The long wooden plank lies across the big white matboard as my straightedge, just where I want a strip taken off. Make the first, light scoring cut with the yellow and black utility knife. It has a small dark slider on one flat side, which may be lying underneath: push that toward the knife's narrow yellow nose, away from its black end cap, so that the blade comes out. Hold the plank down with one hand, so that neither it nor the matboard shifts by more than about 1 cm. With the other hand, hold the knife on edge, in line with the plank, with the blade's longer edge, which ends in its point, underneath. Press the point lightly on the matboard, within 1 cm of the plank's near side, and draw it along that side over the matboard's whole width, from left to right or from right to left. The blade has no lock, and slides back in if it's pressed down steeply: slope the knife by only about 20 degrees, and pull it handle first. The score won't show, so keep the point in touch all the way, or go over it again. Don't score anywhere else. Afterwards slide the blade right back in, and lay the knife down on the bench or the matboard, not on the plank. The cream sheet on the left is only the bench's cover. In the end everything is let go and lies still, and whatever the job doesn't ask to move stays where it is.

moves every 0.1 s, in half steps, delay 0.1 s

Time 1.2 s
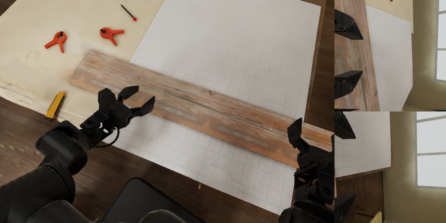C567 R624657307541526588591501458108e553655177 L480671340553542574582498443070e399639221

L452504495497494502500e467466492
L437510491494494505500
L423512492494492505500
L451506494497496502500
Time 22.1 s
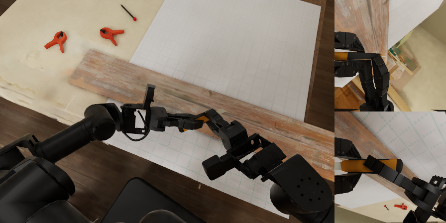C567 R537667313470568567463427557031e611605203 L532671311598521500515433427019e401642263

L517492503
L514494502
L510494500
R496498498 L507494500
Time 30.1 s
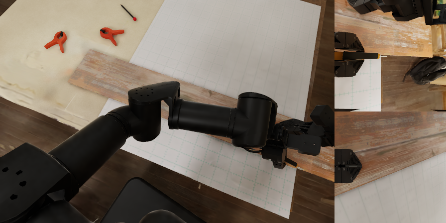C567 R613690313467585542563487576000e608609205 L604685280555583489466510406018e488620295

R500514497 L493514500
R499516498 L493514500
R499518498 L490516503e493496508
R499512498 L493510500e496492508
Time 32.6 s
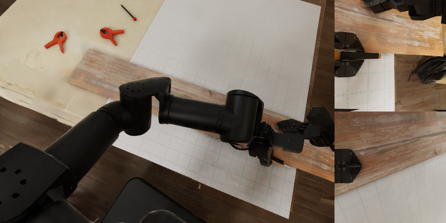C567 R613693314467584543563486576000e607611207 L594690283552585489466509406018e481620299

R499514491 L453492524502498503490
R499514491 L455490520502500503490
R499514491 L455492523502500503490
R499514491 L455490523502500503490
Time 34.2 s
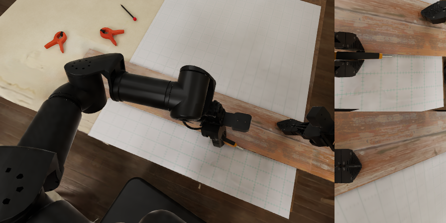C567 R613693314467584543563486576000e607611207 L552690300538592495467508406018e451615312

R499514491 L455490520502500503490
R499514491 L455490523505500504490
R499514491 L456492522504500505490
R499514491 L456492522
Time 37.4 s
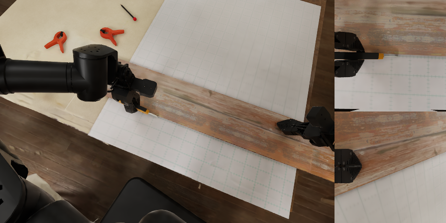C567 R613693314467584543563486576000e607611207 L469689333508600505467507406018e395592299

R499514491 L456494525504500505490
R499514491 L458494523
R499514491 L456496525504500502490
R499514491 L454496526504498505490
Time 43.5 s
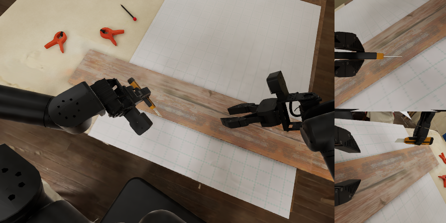C567 R552671315431570517557538573060e599610221 L483670337529579554424553462018e387591291

R435484503489500513500 L564498473511520495490
R436482504492500513500 L563500471511520495490
R438484503492500513500 L564500473511520495490
R435484503491500514500 L566500475511520495490
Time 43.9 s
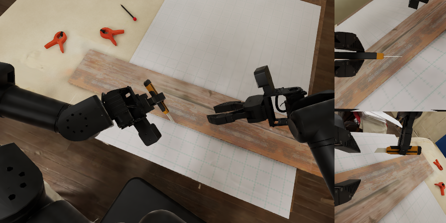C567 R538668316424564513553548570060e595611226 L497668332540572557423560480018e392596296

R438486503492500513500 L560500476510518497490e525540511
R440494502493500510500 L549502479509516499490e519538506
R444502501493500508500 L540504483505512496490
R450504502495500506500 L531502488505508496490
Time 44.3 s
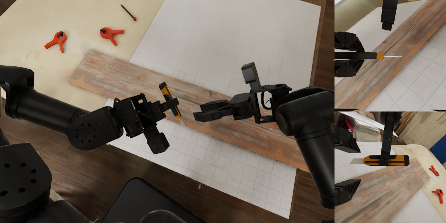C567 R526666316419558509548556567060e590613230 L509667328550566556423563494018e397603299

R464508501 L518500494
R474514502 L504506495
R478514501 L500506497
R481512501 L502504496
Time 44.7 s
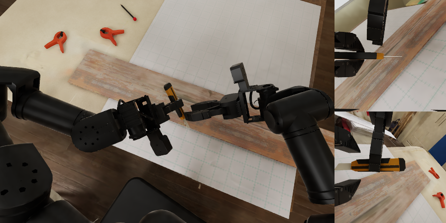C567 R519667317418557508547558566060e586615232 L512667327552564556423564498018e399604299

R484510499 L500504497
R490508500 L499504498
R490508500 L499504498
R488510501 L499504498
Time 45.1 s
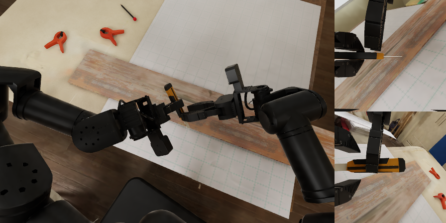C567 R516669317418557508547558566060e585616232 L513667327552564556423564498018e399605300

R487512499 L499504498
R492508499
R498504497
R502504499
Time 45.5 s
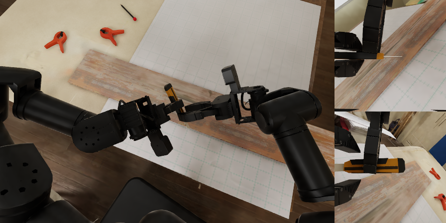C567 R514670317418557508547558567060e583617233 L513667327552564556423564498018e399605300

hold
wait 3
R494502502500498500480
R491504504501496502480
R491502504503496500484
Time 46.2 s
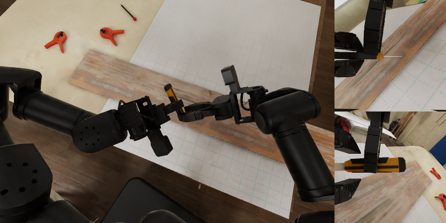C567 R514671318418557508546558567051e583617233 L513667327552564556423564498018e399605300

R497500502502498499460
R500498503500500500460
R498498501500500500468
R498498501500500500470
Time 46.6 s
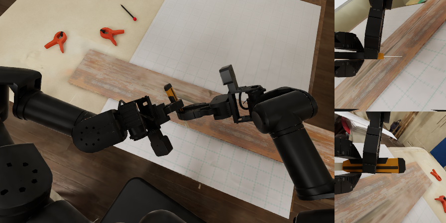C567 R513671318418556507546558568031e582616234 L513667327552564556423564498018e399605300

R500498503500500500470
R500498503500500500470
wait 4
L497502500500502500509
L496502501
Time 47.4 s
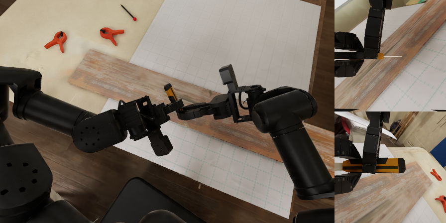C567 R513671318418557507546558568031e582616234 L512667327552564556423564498018e399605300

L490496510
L484490519
L481484529
R504502499 L479480535
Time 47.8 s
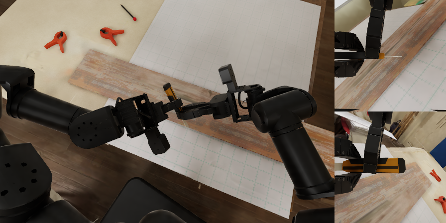C567 R513671318418556507545558568031e582616234 L511666328553564555424564499019e397602298

R503502498 L477480536
R503502498 L477480536
R504502499 L477480536
R504502499 L477480539
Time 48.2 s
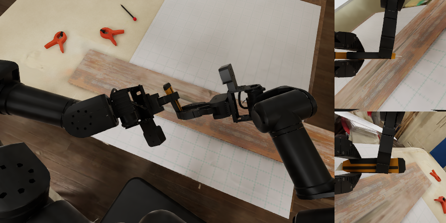C567 R513670318418556507545558568031e582616234 L508663333554565555424564499019e393597297

R503504500 L482486530
R502502499 L487494519
L491498511
L491498511
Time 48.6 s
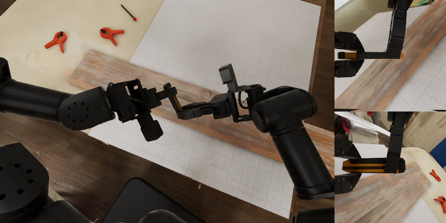C567 R513670318418556507545558568031e582616234 L507661335553564555424564499019e392595296

R502504499 L491498511
L491498511
L491500511
L491500511
L493498510501498502526
R502504499 L493498510501498502526
L498498507502498499520
R493498498 L501500502500500500507
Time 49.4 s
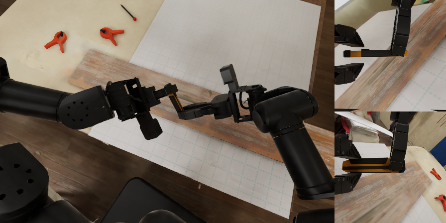C567 R514671318418557507546558567031e582616234 L506660337552564556423564498040e391594295

R494498499
R496498498
hold
hold
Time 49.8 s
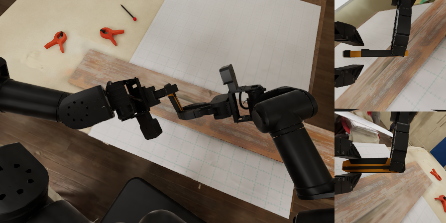C567 R513671318418557507546558568031e582616234 L505661337552565556423564498044e391594295

L494488492
L485478483
R505502496500496497490 L471466474
R511504492502494493490 L464458467
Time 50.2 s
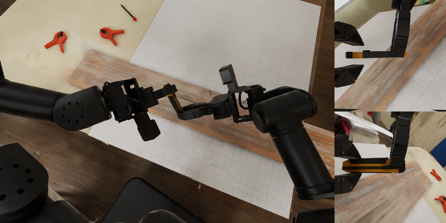C567 R513671318418557507545558568031e583616234 L503658335552565556423564498044e389592293

R525510484507488485490 L466464478
R537514473510484480490 L473472490
R544518465511480475490 L475482503
R546520461513478473490 L479486508
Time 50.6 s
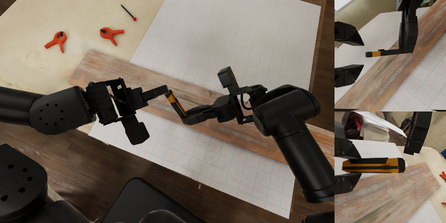C567 R518674313424565502545549575031e586614232 L497652331552565556423564498044e383584286

R546520461513476473490 L477488509
R548522460512476472490 L478488511
R549520462512476472490 L477488512
R549518462513476473490 L477488512
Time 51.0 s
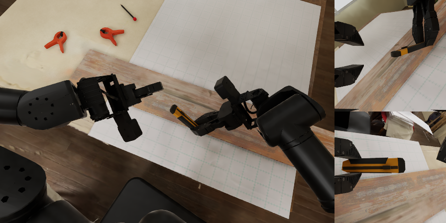C567 R527678305438579497539534586031e593610229 L493650333552565555423564498044e380580281

R549520462513476473490 L478488514
R548520460510476473490 L478488514
R548520460510478473490 L477488512
R549520462512478472490 L477488512
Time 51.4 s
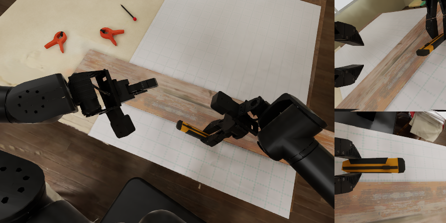C567 R537683298455589495529520594031e599605225 L488647335552565555423564498044e378577276

R549520462513476473490 L477488512
R546520461513476473490 L477488512
R547520463511478475490 L479488513
R538518467509482479490 L481490511
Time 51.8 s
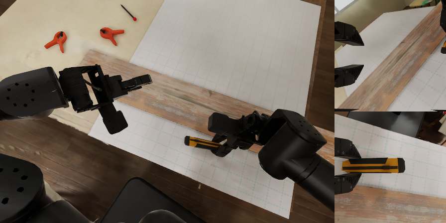C567 R546687290474596497515507599031e604601220 L484645336552565555423564498044e376574272

R529512479507488485490 L486492508
R519514486505492489490 L489496505
R519516491505492489490 L494496505
R513516491502494493490 L494496505
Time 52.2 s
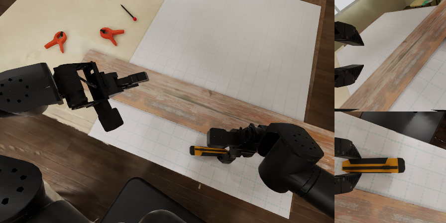C567 R551690285484599500507501600031e606599217 L481644338552565556423564498044e375572269

R509514496 L495498504
R506514501
R506516501
R503516500
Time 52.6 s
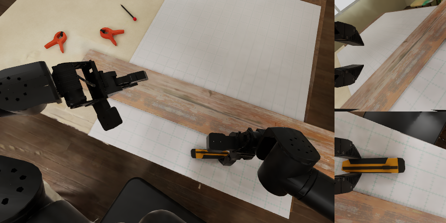C567 R553693284486599500505501600031e606600217 L481644338552565556423564498044e375572269

R501514502
R501512502
R501508502
hold
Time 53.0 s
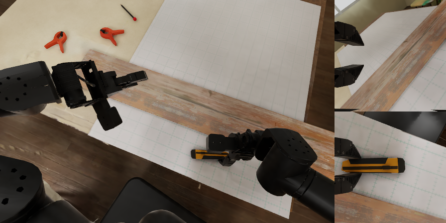C567 R553695284486599500505501600031e606601217 L481644338552564556423564498044e375572269

hold
hold
R501500502502500499518
R501500502502500499518
R500500500500500500516
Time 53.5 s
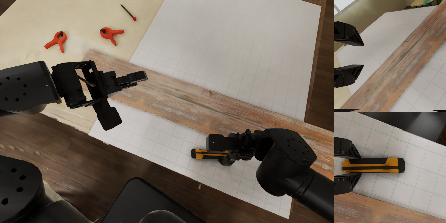C567 R553696285486599501505500600036e606601217 L481644338552564556423564498044e375572269

R500500500500500500507
hold
hold
hold
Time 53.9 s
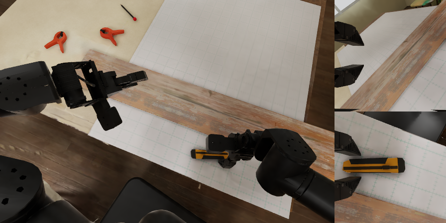C567 R553696285486599501505500600048e606601217 L481644338552565556423564498044e375572269

hold
R502486499
R503472500
R507446502500500500522
R508426504502500499522
R508434507502500499517
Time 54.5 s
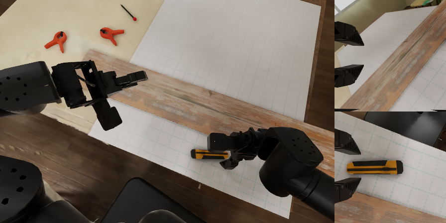C567 R553689284486599500505501600058e607598216 L481644338552565556423564498044e375572269

R505452506502500499507
R504476502
R502490503
hold
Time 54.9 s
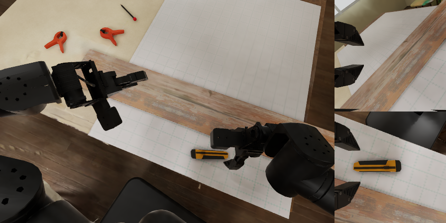C567 R554681284487599501505500600069e608594216 L481644338552565556423564498044e375572269

hold
hold
hold
hold
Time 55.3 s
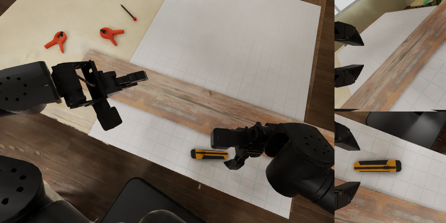C567 R554681285487599501505500600070e608594216 L481644338552565556423564498044e375572269

hold
hold
hold
hold
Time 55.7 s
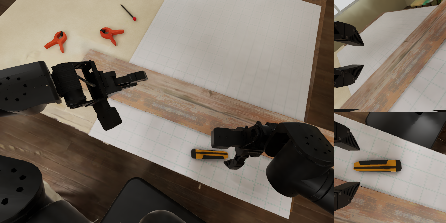C567 R554681285487599501505500600070e608594216 L481644338552565556423564498044e375572269

hold
hold
hold
hold
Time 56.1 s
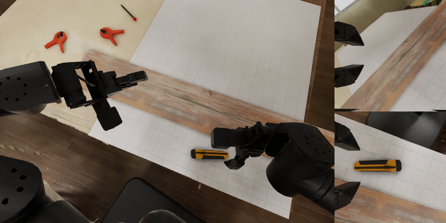C567 R554681285487599501505500600070e608594216 L481644338552565556423564498044e375572269

done
